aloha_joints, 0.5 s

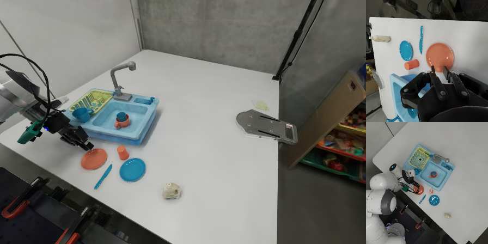R joints 47 42 -14 -130 -39 145 63, 390 135 51, 5 -57 -82, -17 80 -57, 29. Camera 203 -357 563, 65 27 -71, 40 -92 1
[0.819, 0.733, -0.240, -2.276, -0.674, 2.539, 1.091, 0.34]

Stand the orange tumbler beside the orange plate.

[0.165, 0.526, -0.199, -2.564, -0.810, 3.172, 0.652, 0.67]
